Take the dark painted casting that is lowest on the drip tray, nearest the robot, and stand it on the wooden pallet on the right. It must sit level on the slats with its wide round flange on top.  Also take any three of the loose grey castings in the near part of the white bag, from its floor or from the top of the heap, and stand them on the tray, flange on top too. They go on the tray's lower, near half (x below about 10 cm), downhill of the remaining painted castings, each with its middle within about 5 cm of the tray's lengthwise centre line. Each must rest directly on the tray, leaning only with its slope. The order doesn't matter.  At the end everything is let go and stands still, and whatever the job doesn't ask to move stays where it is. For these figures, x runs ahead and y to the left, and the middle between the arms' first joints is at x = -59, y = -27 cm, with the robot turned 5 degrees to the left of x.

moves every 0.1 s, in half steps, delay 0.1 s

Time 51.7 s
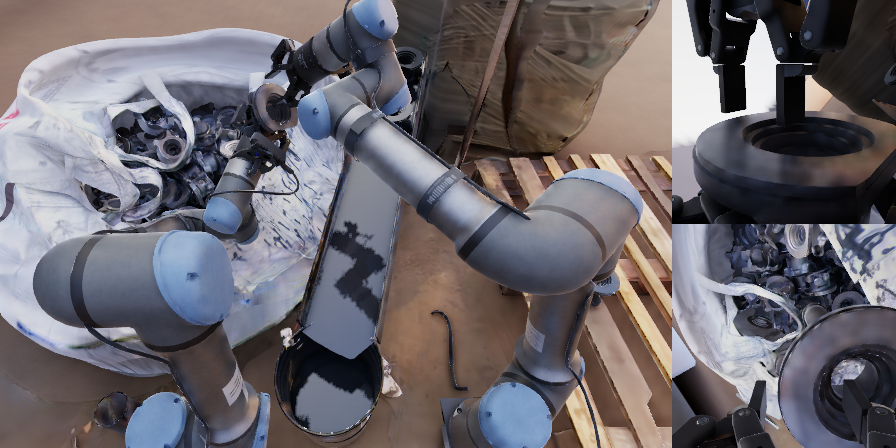C551 R460607439428561534533572439054 L461618439528477593565576499079

R490504501
R490502501
R490502501
R492504502
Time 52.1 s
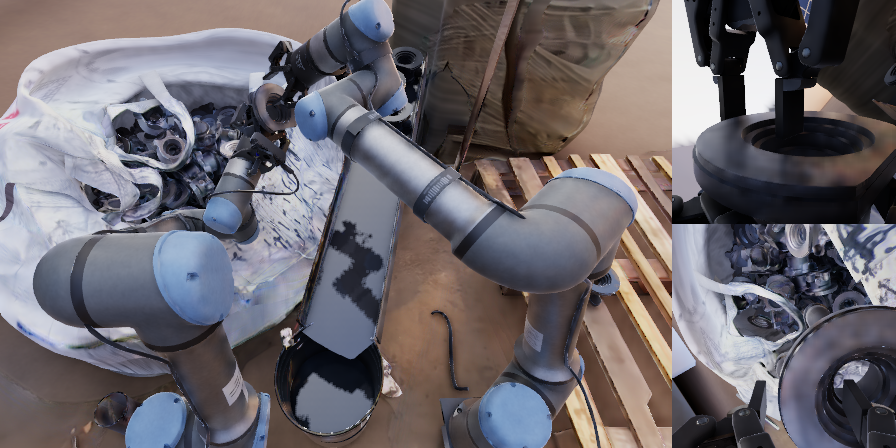C551 R459608439428561534533572439054 L461618439528477593565576499079

R492502502
R492502502
R492502500
R494502500
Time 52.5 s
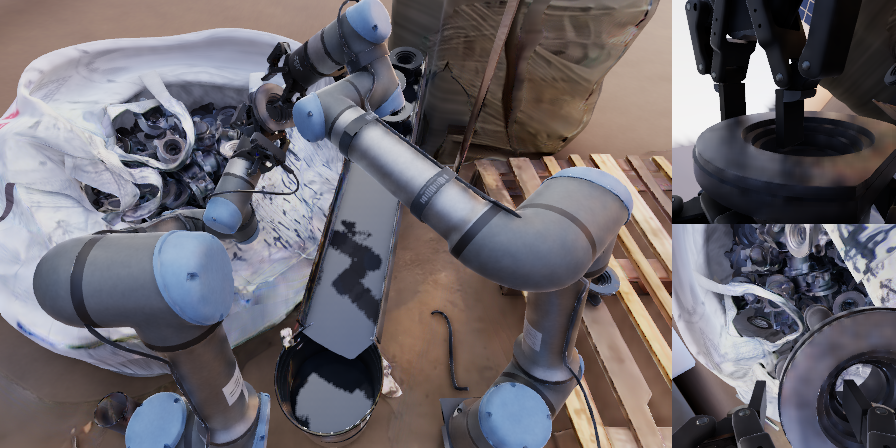C551 R458609440428561534533572439054 L461618439528477593565576499079

R494500500
R494502502
R494502500
R494502500
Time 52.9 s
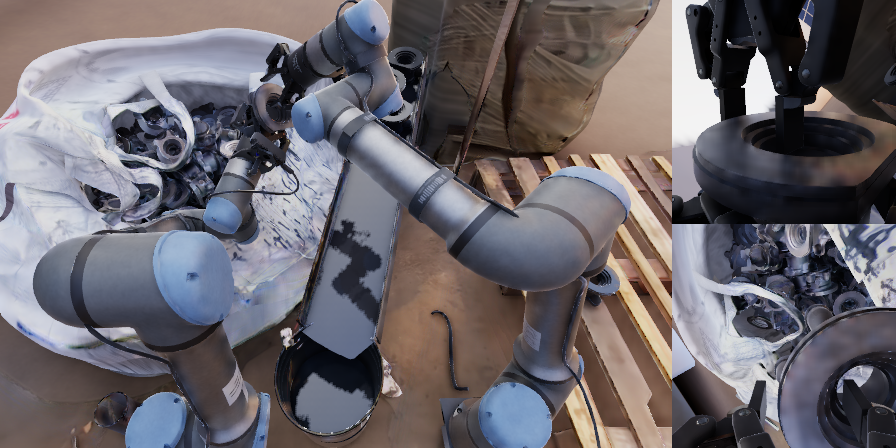C551 R457610440428561534533572439054 L461618439528477593565576499079

R494500500
R494502502
R494502502
R494502500
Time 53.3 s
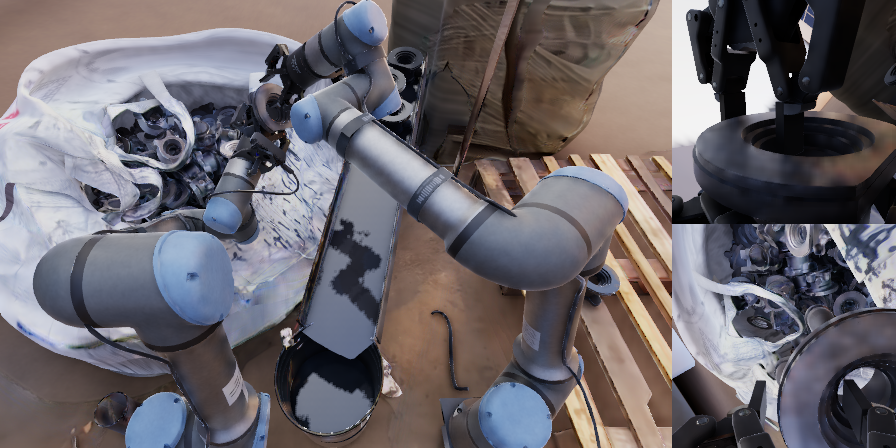C551 R457610440428561534533572439054 L461618439528477593565576499079

R494500500
R496498499
hold
hold
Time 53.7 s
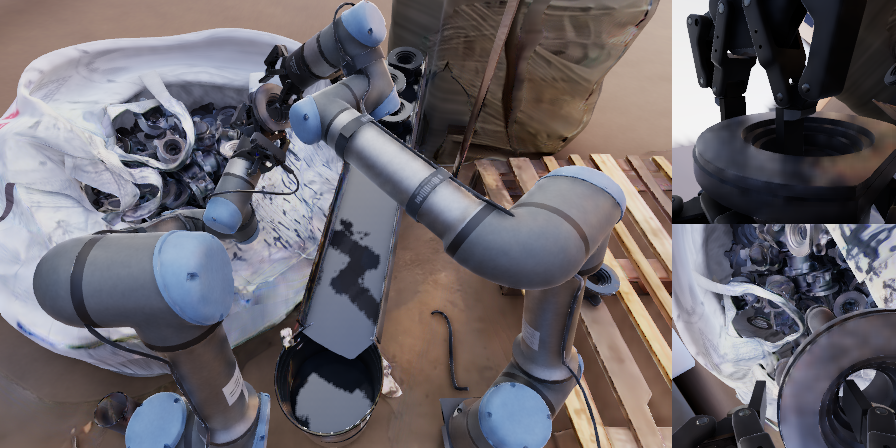C551 R456610440428561534533572439054 L461618439528477593565576499079

hold
R497498499499498503460
R499498498498498501460
R500500500500500500460
R503500501500500500464
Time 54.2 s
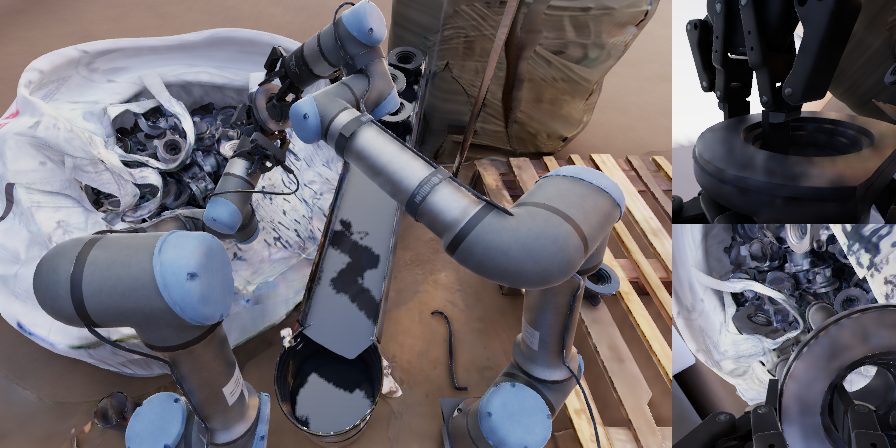C551 R456610440428561533533572439036 L461618439528477593565576499079

R501502502500500500465
R502500499500500500465
R502500499500500500465
hold
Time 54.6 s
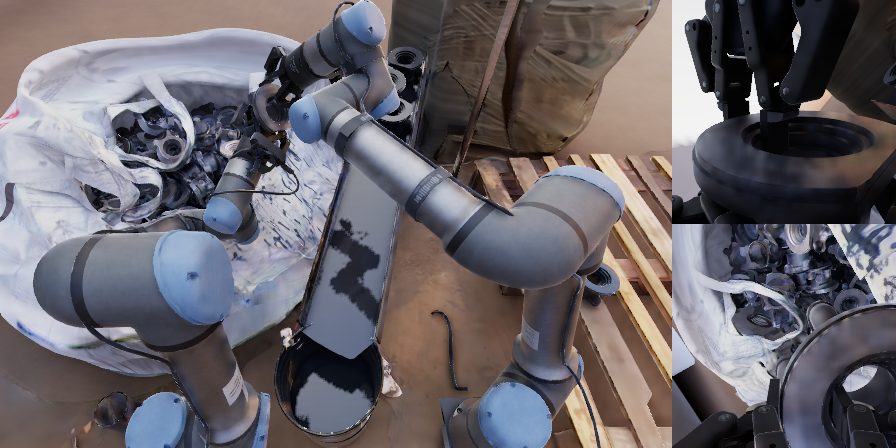C551 R456610440428561533533572439035 L461618439528477593565576499079

hold
hold
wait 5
L499502498500500500514
L500504500500500500509
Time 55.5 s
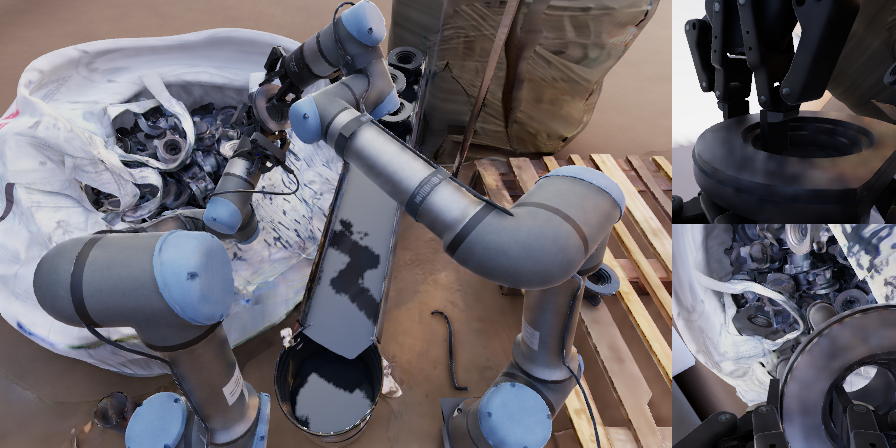C551 R456610440428561533533572439035 L461618439528477593565576499079

L498506501500500500509
L498508501500500500506
R500492500 L499512503
R500492500 L499512503
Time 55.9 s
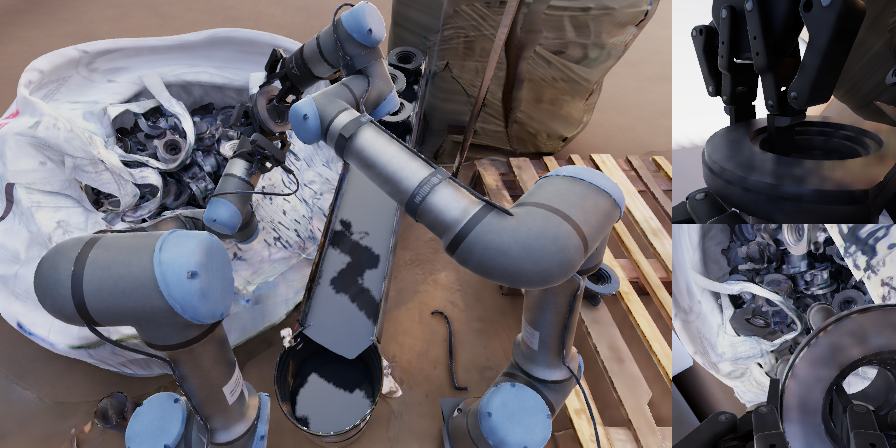C551 R456611440428561533533572439035 L461617439528476593565576500088

R501494502 L499512503
R500494500 L501510502
R500494500 L501510502
R500494500 L501508502
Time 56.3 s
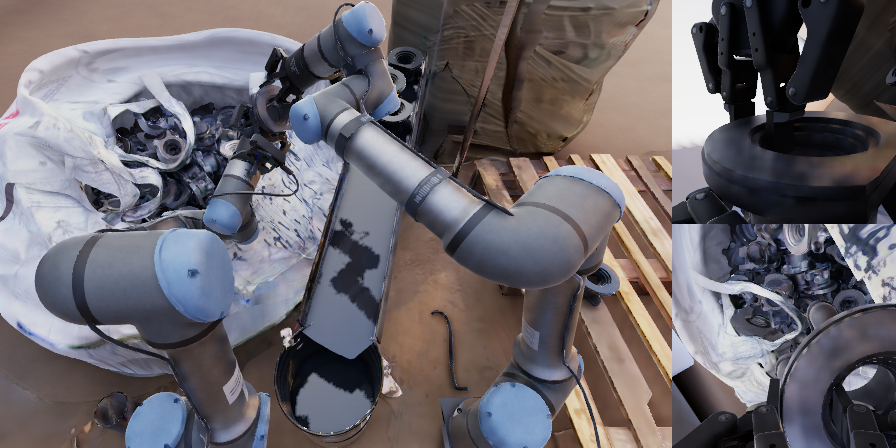C551 R456611440428561533533572439035 L461618439528476593565576500088

R499494498 L503506501
R499496498 L502504499
hold
hold
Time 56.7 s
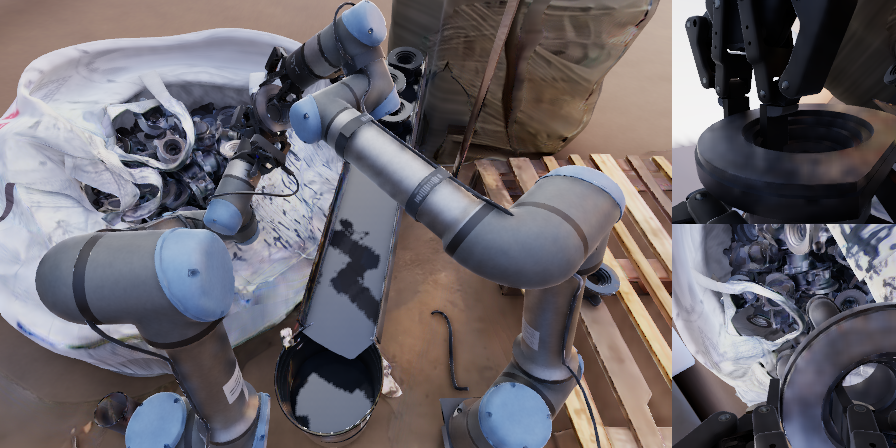C551 R456611440428561533533572439035 L461619439528477593565576499088

hold
hold
L493504477
L477518426
L466530379
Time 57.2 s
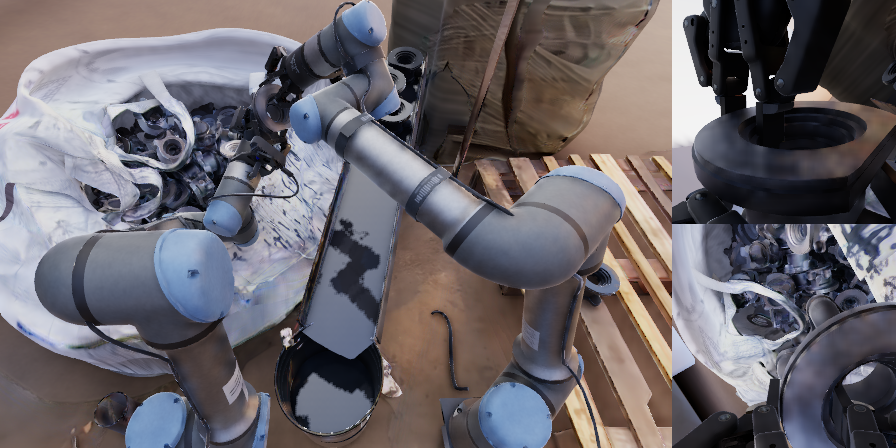C551 R456610440428561533533572439035 L460620435528477593565576499088

L471528386
L487514439
L495502485
hold
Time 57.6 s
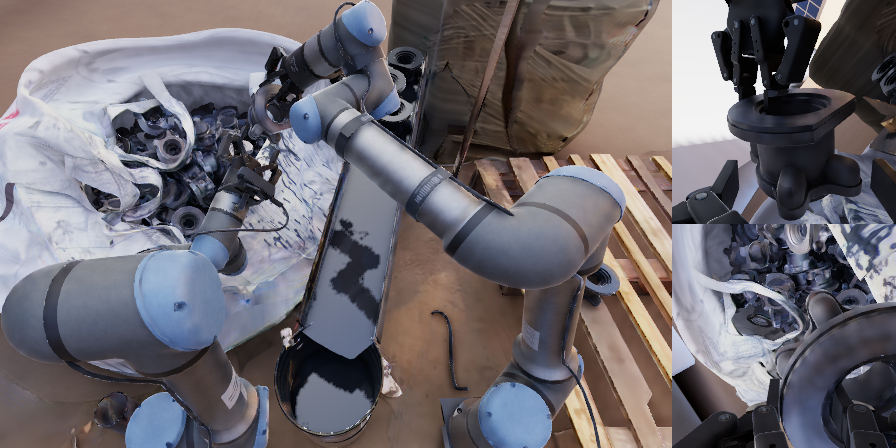C551 R456610440428561533533572439035 L456624420528477593565576499088

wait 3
R505504503501500497490
R523512506505498494490
R547528509508494487490
R575544512512490479490
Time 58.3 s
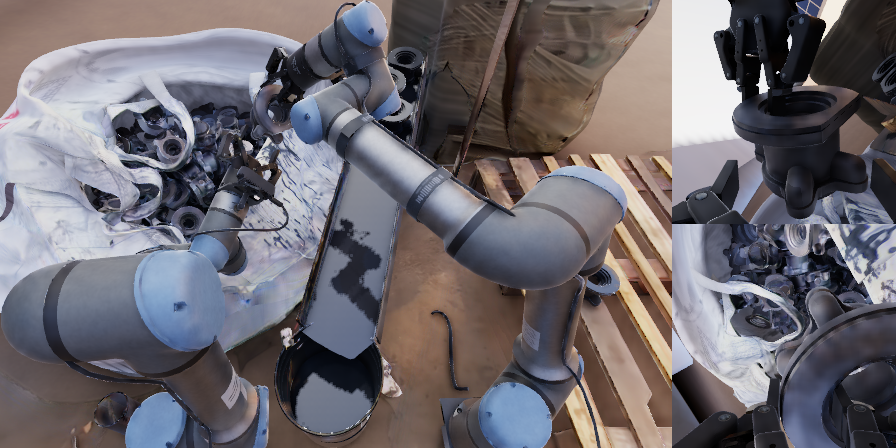C551 R458612440429562533535573441035 L456624420528477593565576499088

R596556512517486474490
R616564510518484469490
R627572504519480467490
R636576500518476465490
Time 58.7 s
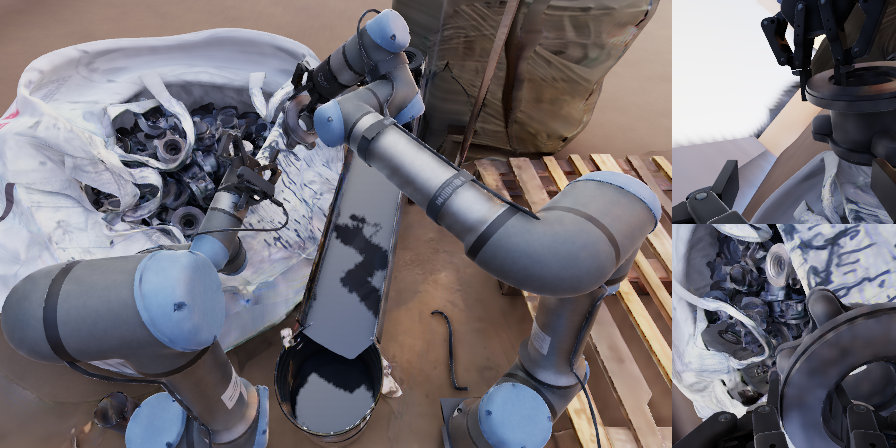C551 R478623442438571534554570454035 L456624420528477593565576499088

R640580492517474466490
R640580486515474466490
R633576477513474467490
R624572474511474469490
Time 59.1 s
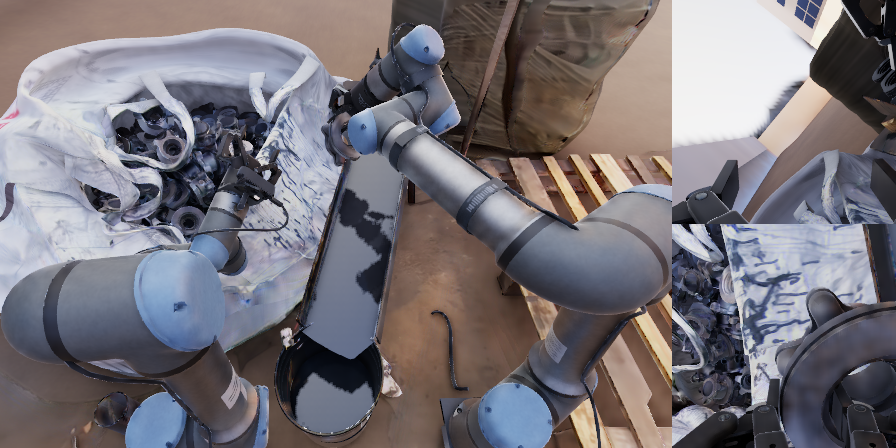C551 R500635440447578532572562469035 L456624420528477593565576499088

R609564472507476475490
R591554476504480480490
R569542481503484484490
R544528486503490489490
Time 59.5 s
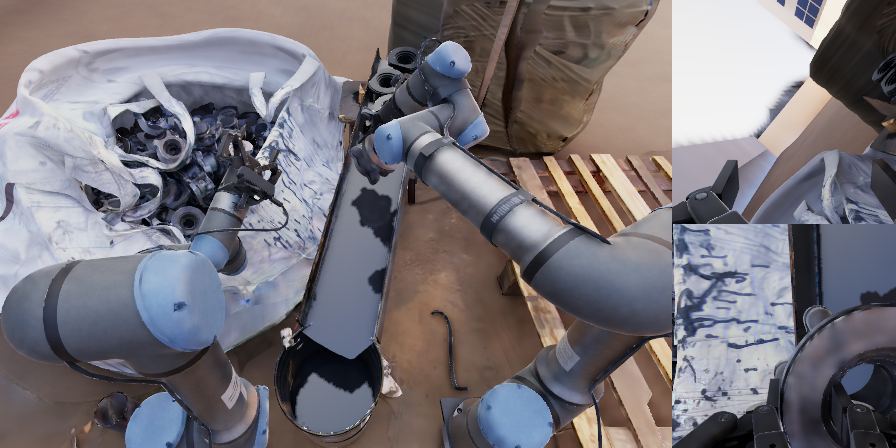C551 R520647435455585529585550485035 L456624420528477593565576499088

R521514493501496496490
R506504498
R503504501
R503504501
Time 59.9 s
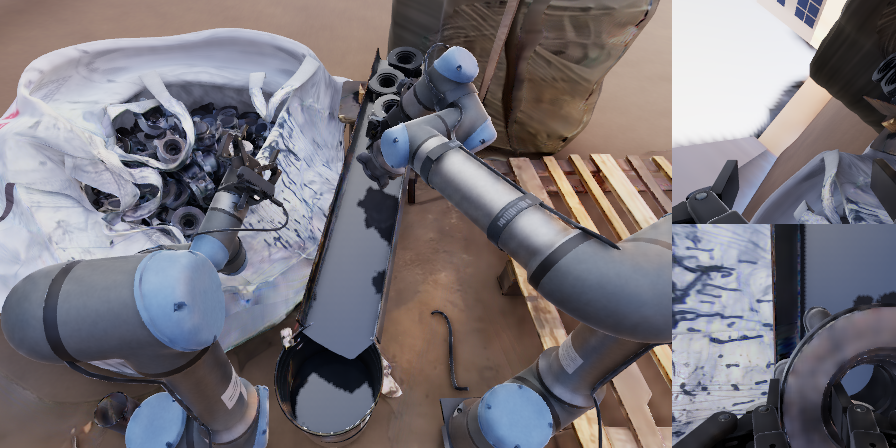C551 R522648434456585528586549487035 L456624420528477593565576499088

R503504501
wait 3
R499510503499500496490
R497518503500500492490
R495522506499502490490
R494518506501502491490
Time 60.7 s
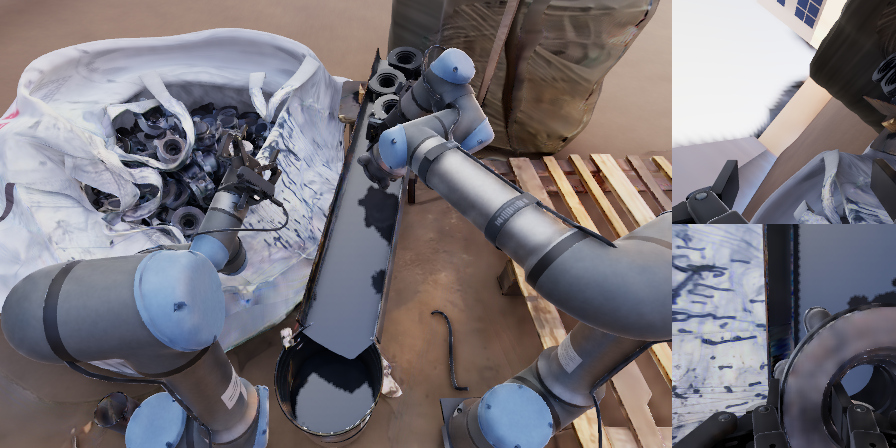C551 R523651434460587528588545486035 L456624420528477593565576499088

R495518506500502492490
R493518504501502491490
R493522504500502492490
R493520504500502492490
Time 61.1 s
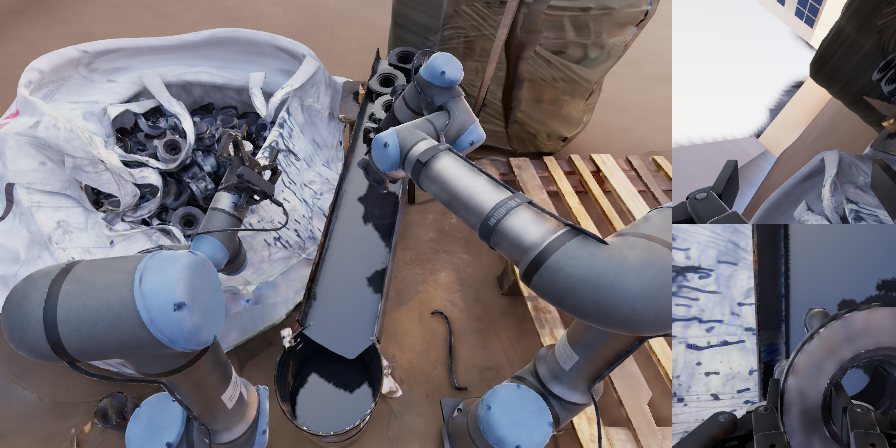C551 R522654435465589529590541485035 L456624420528477593565576499088

R494520506500502492490
R495516506500502492490
R494514506501502491490
R495516506500500492490
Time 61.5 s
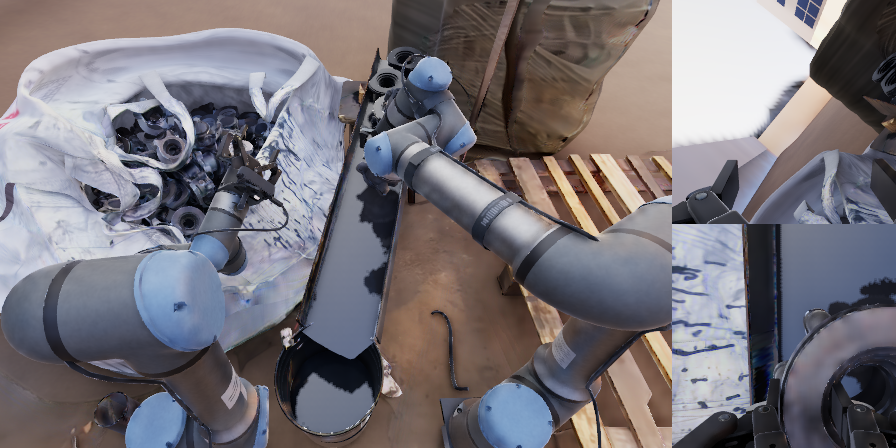C551 R521658436470591529592535484035 L456624420528477593565576499088

R493518504500502492490
R495520506500502492490
R494518506501502491490
R495516506502500493490
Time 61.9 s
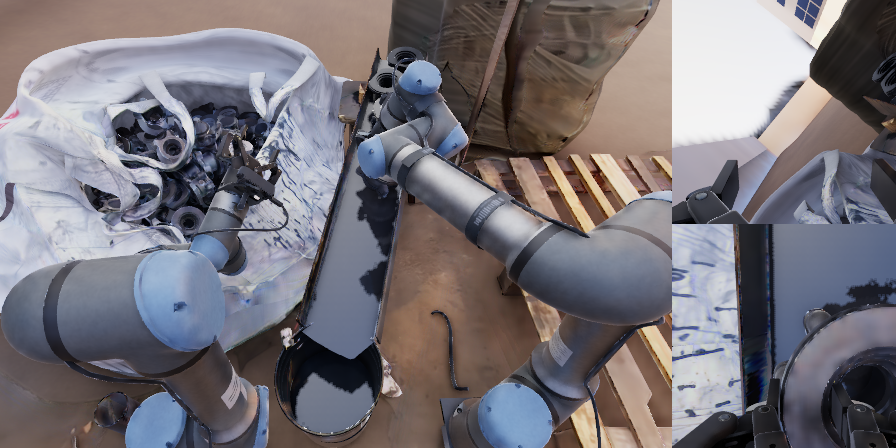C551 R521662437476592529594530483035 L456624420528477593565576499088

R490514503499502490490
R489514504495504485490
R489512504496502487490
R492510507498502486490
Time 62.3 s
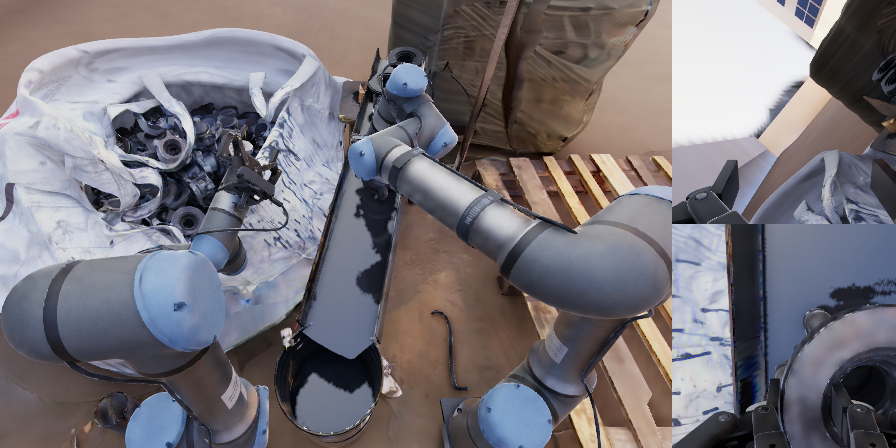C551 R519665438483595528596522481035 L456624420528477593565576499088

R491510505498502488490
R489512505497504484490
R489510505498502486490
R491510505498502486490
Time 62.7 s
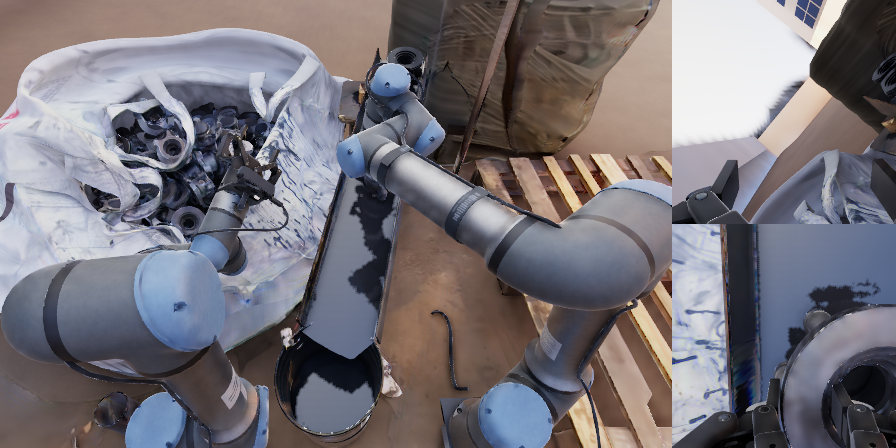C551 R518667439490596527597515479035 L456624420528477593565576499088

R491508505496502489490
R494504502498502492490
R492504502498502494490
R494506502500502492490
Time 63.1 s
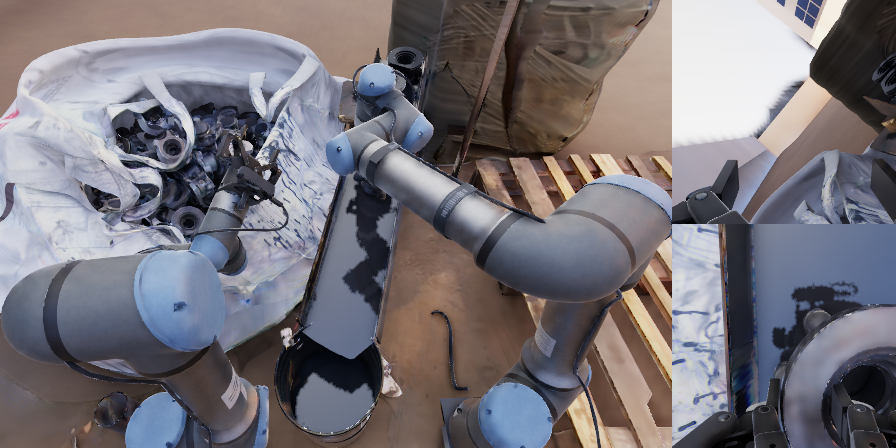C551 R517668439497597525597509478035 L456624420528477593565576499088

R495506504500502492490
R495504504500500492490
R497504503498500494490
R494506502498500494490
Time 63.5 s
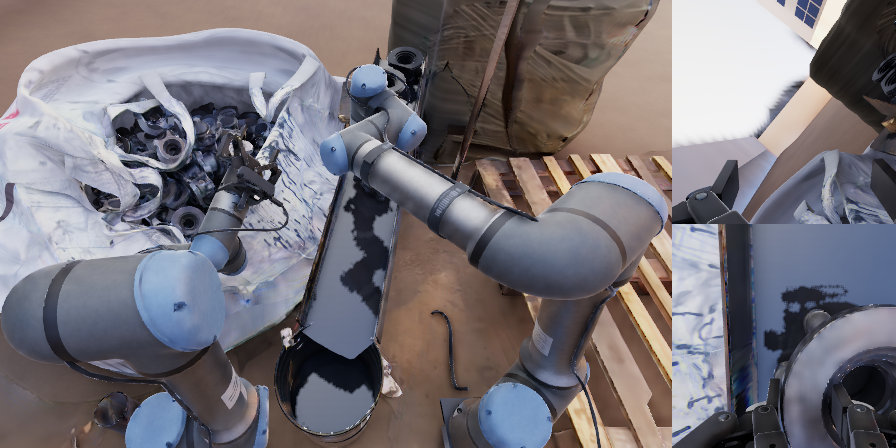C551 R516669440501597524597504477035 L456624420528477593565576499088

R496506501498502494490
R496506501498502494490
R496506501498502494490
R496506501
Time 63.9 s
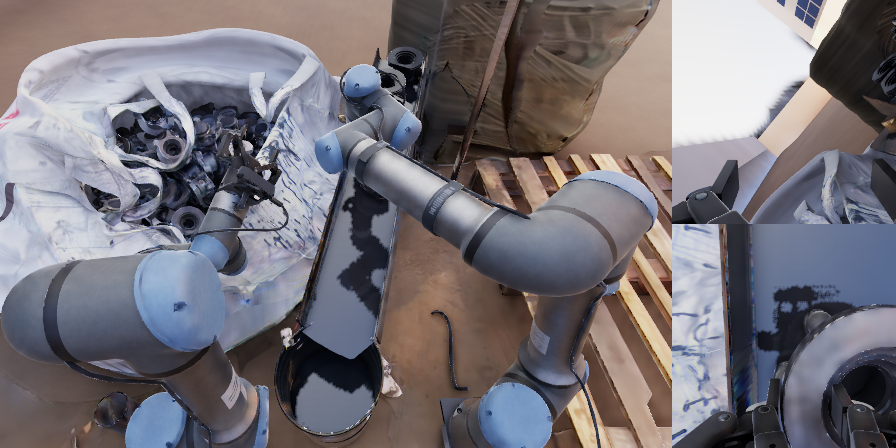C551 R515670440504597523597501476035 L456624420528477593565576499088

R496506501498500494490
R496506501498500494490
R496508501498500492490
R496508501498502494490
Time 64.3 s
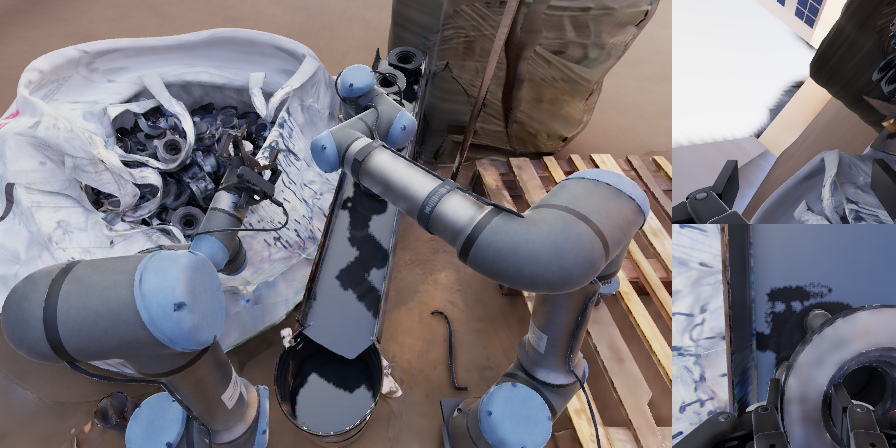C551 R515670440507597523597498476035 L456624420528477593565576499088

R497508503498502494490
R497508503
R499506503
R500506500
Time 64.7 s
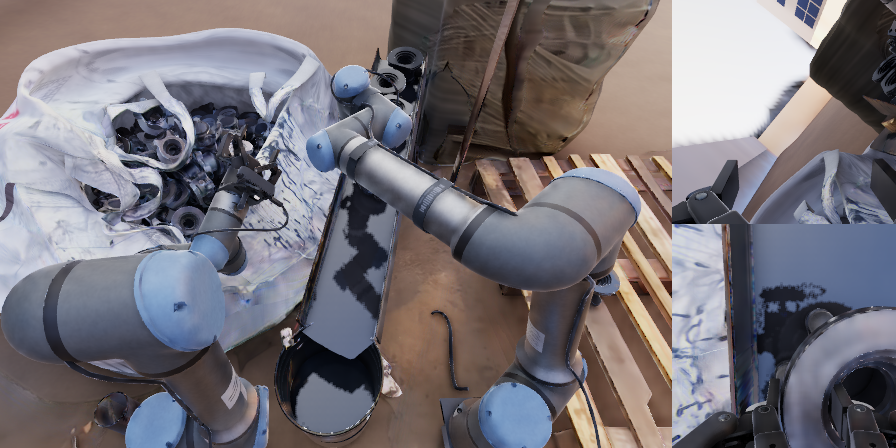C551 R514671441510597522597496475035 L456624420528477593565576499088

R500504500
R500504500
R500504500
R500506500
R500506500
R500504500
R500504500499500498519
R500506500499500498519
R500506500499500498519
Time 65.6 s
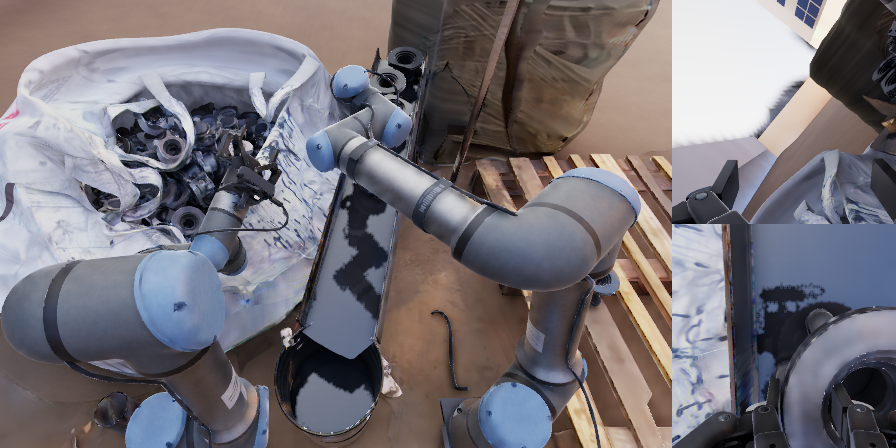C551 R514671441510597522597496475038 L456624420528477593565576499088

R499506498499500498512
R501506497
R501504497
hold
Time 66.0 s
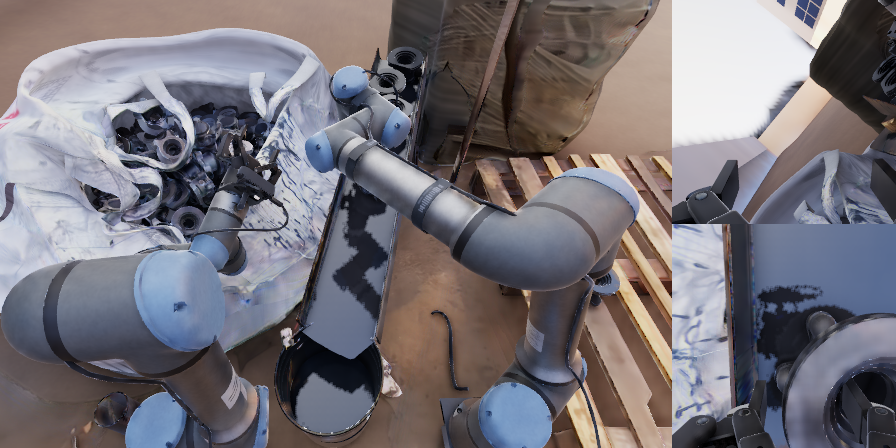C551 R514671441511597522597495475054 L456624420528477593565576499088

hold
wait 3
R499484496
R496468493
R493444490
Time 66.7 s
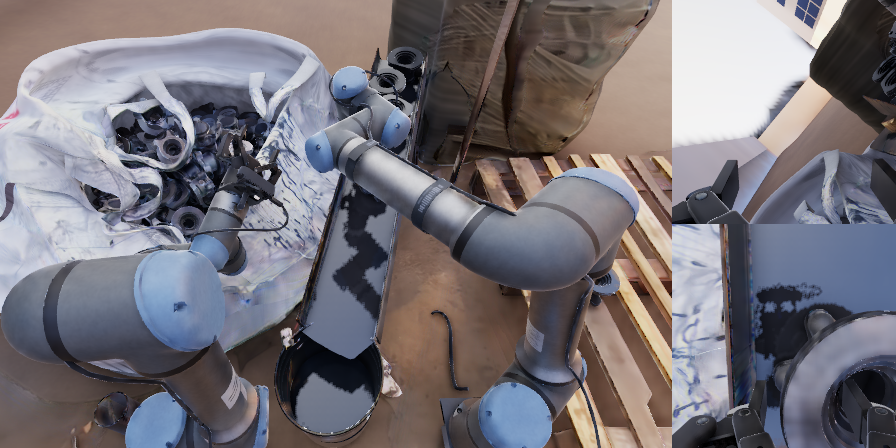C551 R514670440511597521597494475054 L456624420528477593565576499088

R491430486
R493430485
R494438487
R496462495
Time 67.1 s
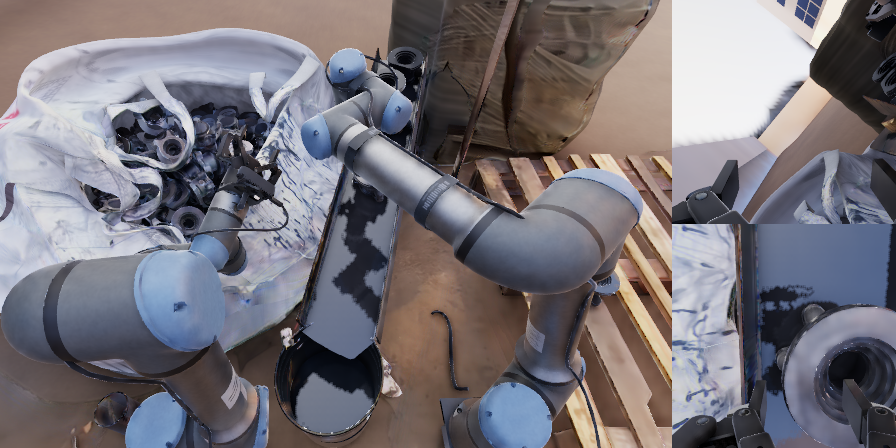C551 R513659437511597521597494475054 L456624420528477593565576499088

R497480499
R500494500
R500496500
R500496500
R500496500
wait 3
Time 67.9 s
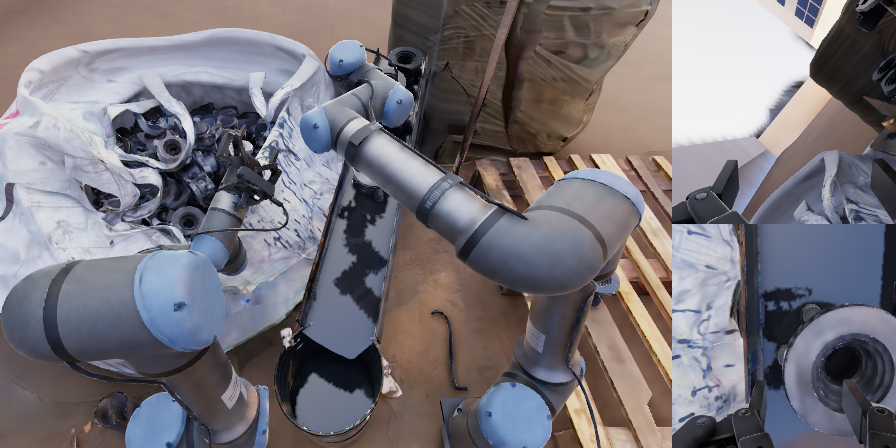C551 R513656437511597522597495475054 L456624420528477593565576499088

hold
L499500503497500499500
L493500511494500494500
L486498523490498487500
L476496537487496479500
L469496549481494472500
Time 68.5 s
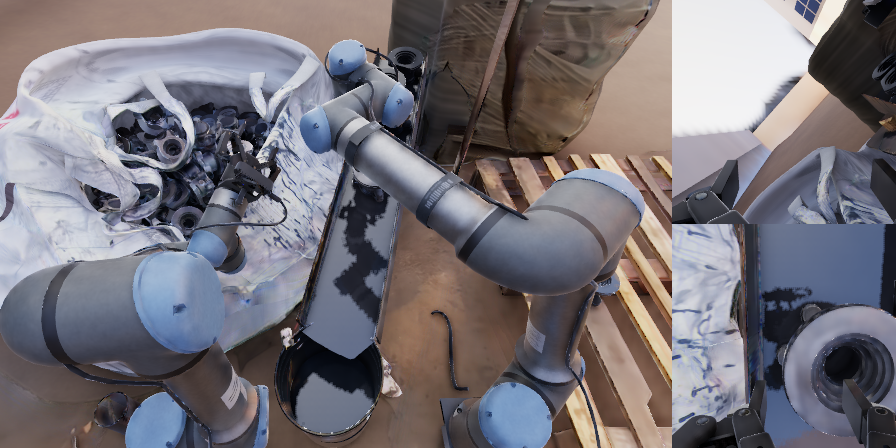C551 R513656437511597522597495475054 L454624423526479594569572497088

L463498557477494465500
L456498566473492460500
L451496570471490455500
L445494572470486451500
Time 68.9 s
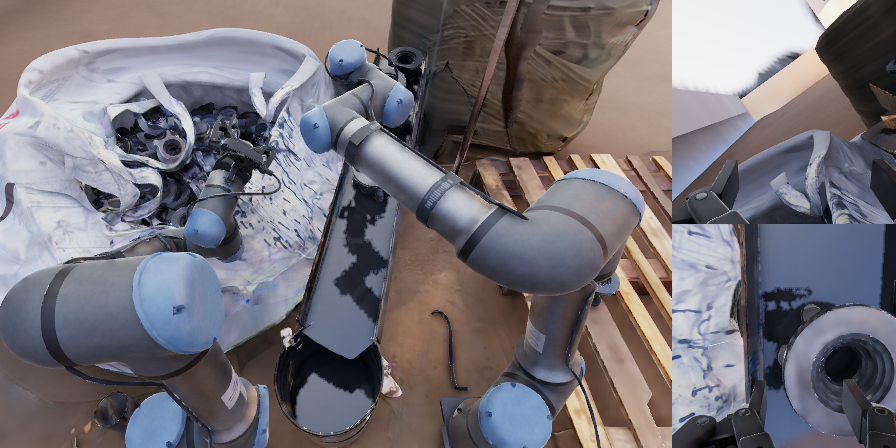C551 R513656437511597522597495475054 L447624434518489598584554490088

L440494571469482447500
L435494568468478443500
L432496565467476441500
L430494559466472439500
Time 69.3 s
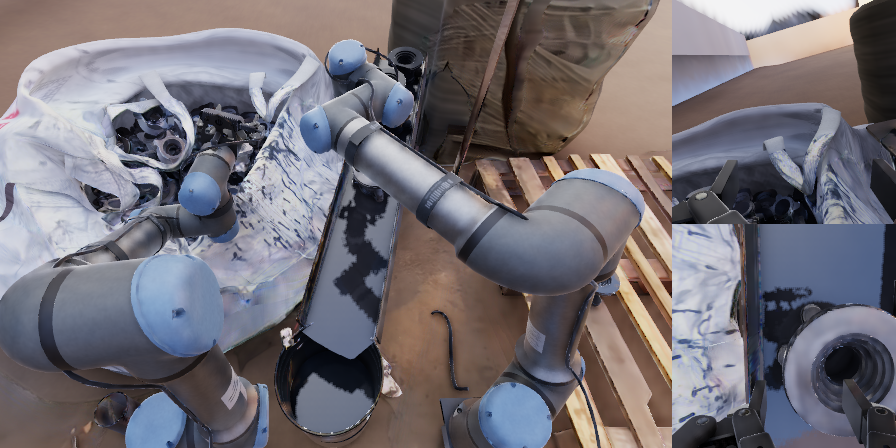C551 R513656437511597522597495475054 L436623447506505600598520493088

L428494552469470441500
L429492541471466440500
L428492533473462441500
L431488521473458441500
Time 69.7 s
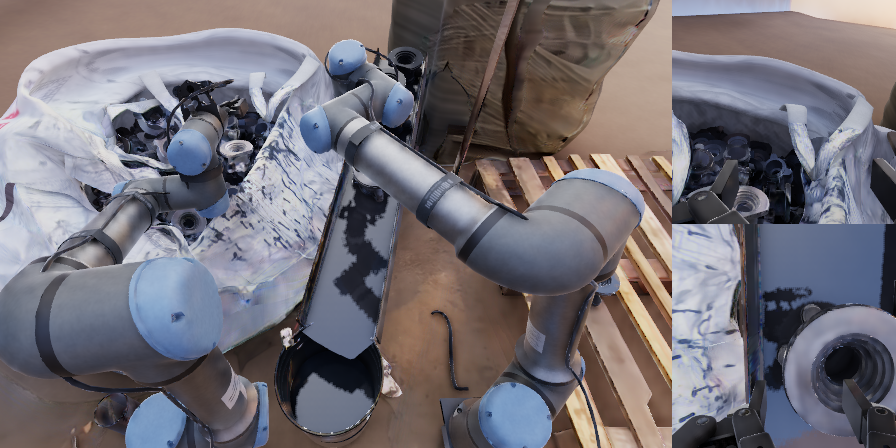C551 R513656437511597522597495475054 L422622456490528595596478516088

L432488511476456444500
L435486499480454448500
L436484491481452453500
L440480483483452457500
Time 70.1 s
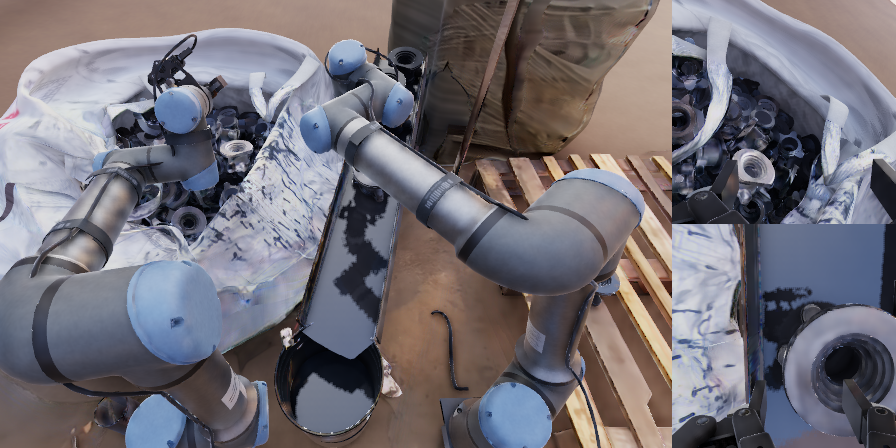C551 R513656437511597522597495475054 L410620457477547585575453547088

L444480475484452461500
L450480467487454464500
L453478464490456468500
L458478461492458473500
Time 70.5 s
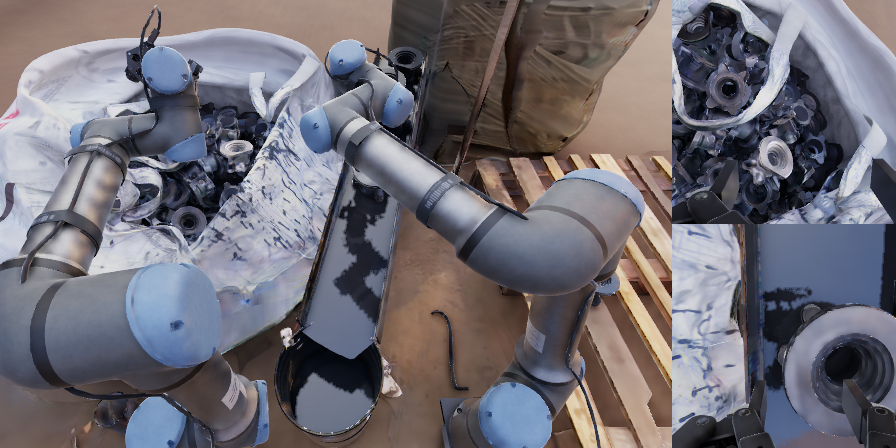C551 R513656437511597522597495475054 L400617452466561571545444569088

L463478463493462479500
L470480463493466483500
L475480466495472485500
L480484471496476489500
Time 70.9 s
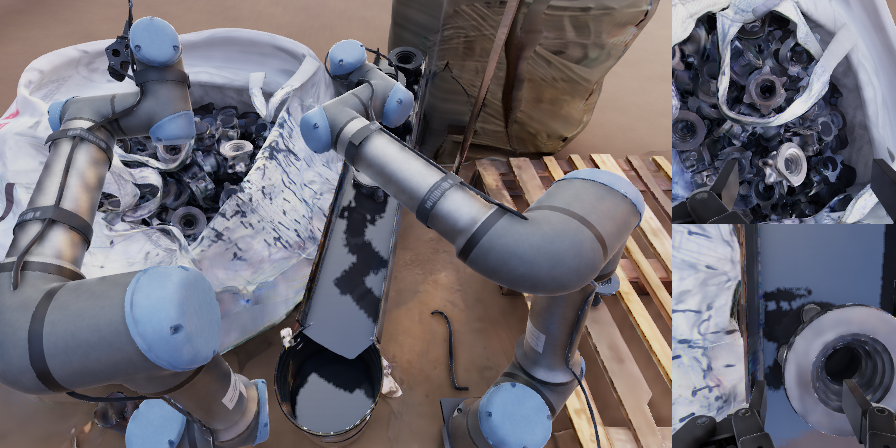C551 R513656437511597522597495475054 L395613446460568561524443579088

L485488478498482492500
L491492486499490496500
L496496495
hold
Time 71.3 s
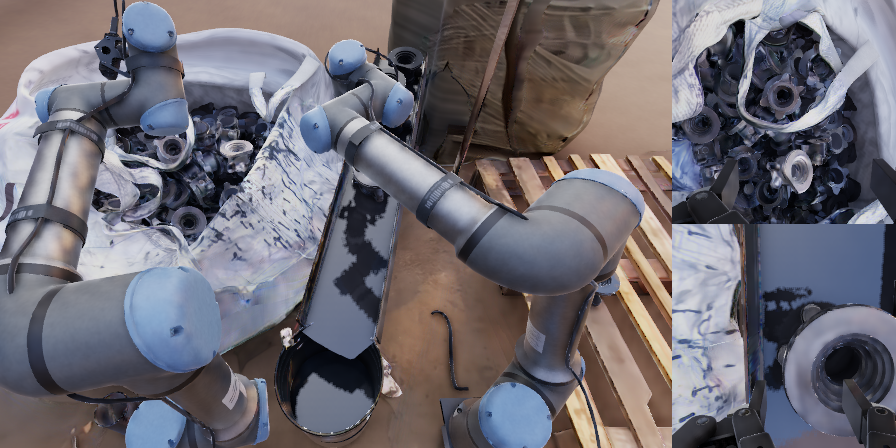C551 R513656437511597522597495475054 L392611442457571556513443581088

hold
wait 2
L499524511497498497500
L497588539493492485500
L495680573486486469500
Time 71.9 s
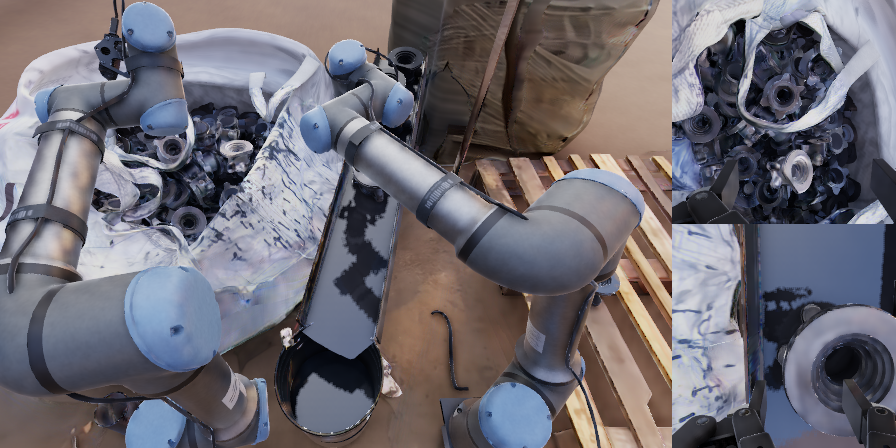C551 R513656437511597522597495475054 L392616444458573555510444582088

L496772594477476455500
L496698562484484467500
L499736551480476462500
L504792539473468454500
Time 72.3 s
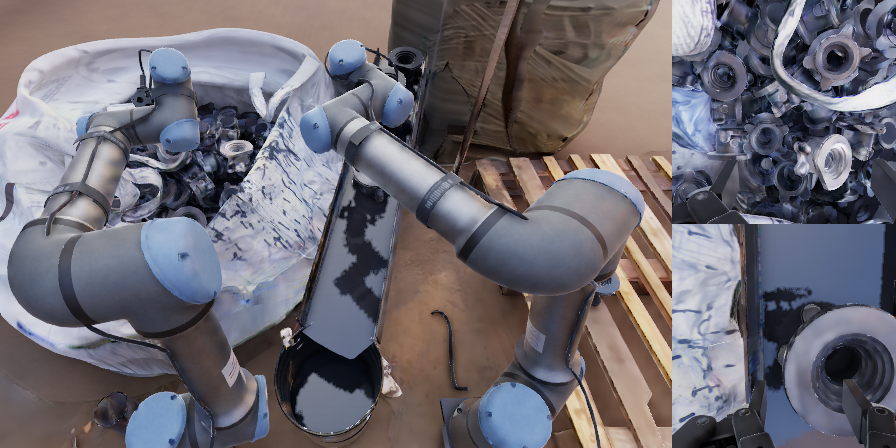C551 R513656437511597522597495475054 L391654457471586542489453588088

L504760532475470460500
L513760507473468460500
L520784483469460455500
L517750482473466460500
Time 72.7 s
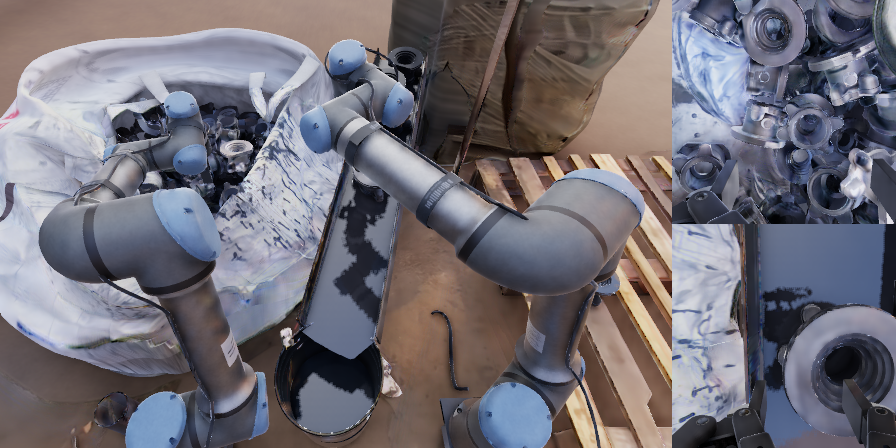C551 R513656437511597522597495475054 L393700461488596524462473589088

L523716466473466467500
L527704452474466470500
L533734439467460466500
L524644455479474479500
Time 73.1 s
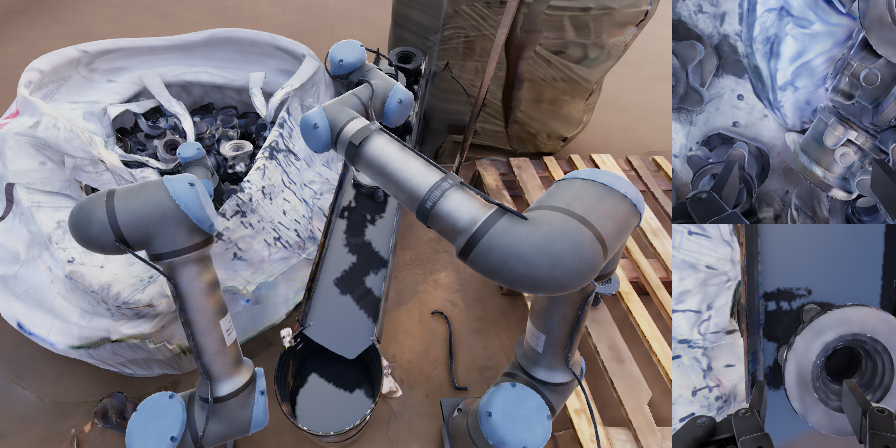C551 R513656437511597522597495475054 L398749453510599503436504577088

L512564477489488491500
L504518492
L501504497
L501504497
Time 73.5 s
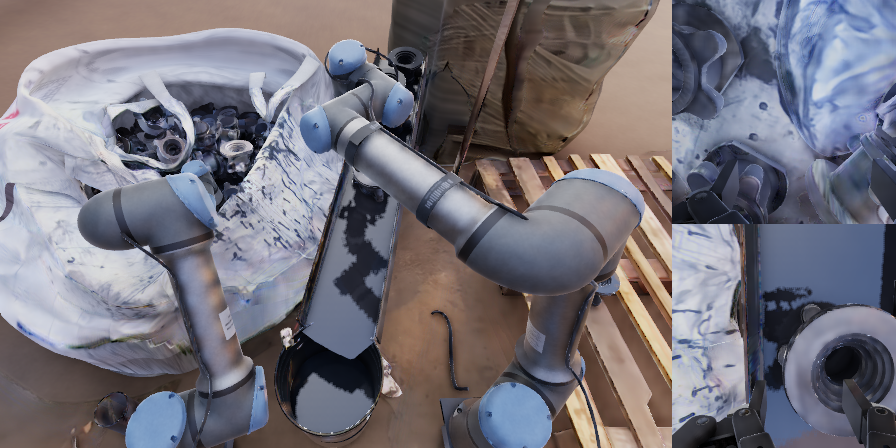C551 R513656437511597522597495475054 L399757450514599499433510573088

hold
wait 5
L512502505501500502460
L521504508501500504460
L531504511502500506460
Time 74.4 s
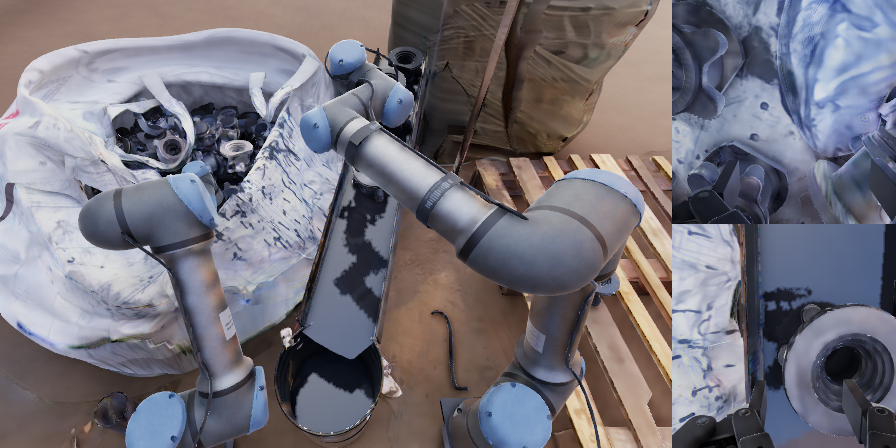C551 R513656437511597522597495475054 L401758450513599499433510573069

L529504512500500506467
L521502508499500504483
L519502509501500504491
L522502510501500504500
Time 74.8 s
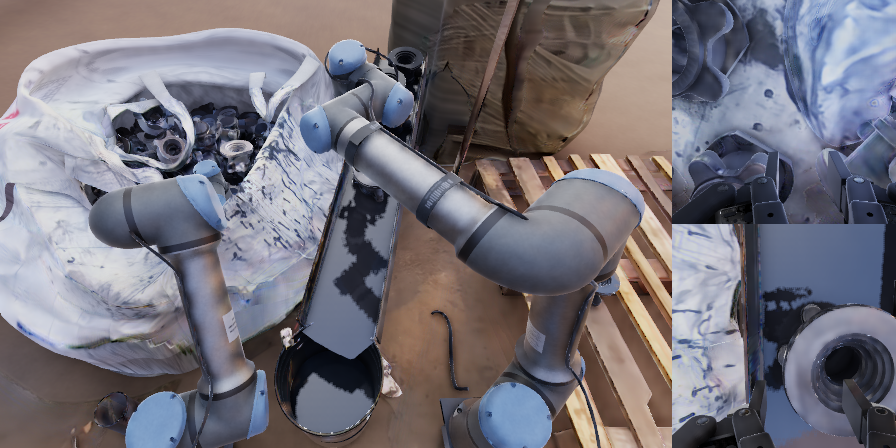C551 R513656437511597522597495475054 L406758452510599499432508573036

L531504511502500506500
L531504511500500506500
L529502512
L518502509
